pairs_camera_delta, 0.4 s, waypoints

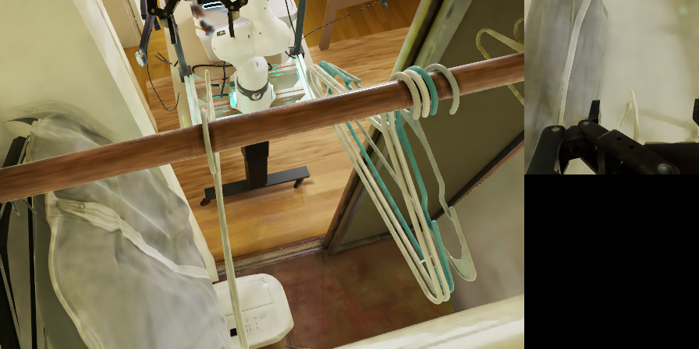R -92 -211 627, 10 93 35, 99 -13 6, 83. Camera 1394, 0 -42 -91

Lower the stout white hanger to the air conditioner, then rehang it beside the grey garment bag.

done
